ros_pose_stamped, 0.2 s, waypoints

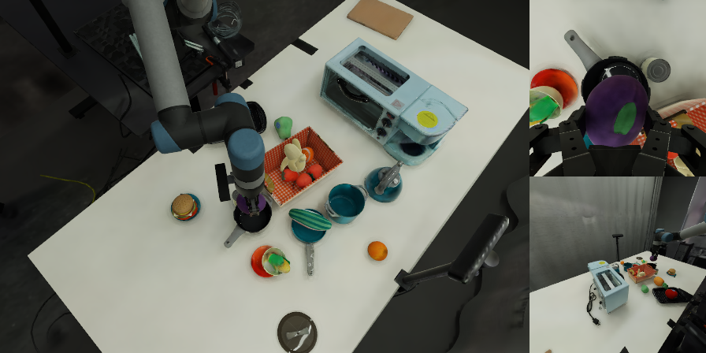R 689 -264 187, 0 1 -100, -79 61 1, 55. Camera 963 -518 1066, -30 34 -89, 75 67 0
pose: {position: {x: 0.6892, y: -0.2636, z: 0.1867}, orientation: {x: -0.441, y: 0.897, z: 0.005, w: 0.001}}
gripper: {position: 0.0549}

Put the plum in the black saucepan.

pose: {position: {x: 0.6877, y: -0.2638, z: 0.1585}, orientation: {x: -0.440, y: 0.898, z: 0.001, w: 0.000}}
gripper: {position: 0.0150}
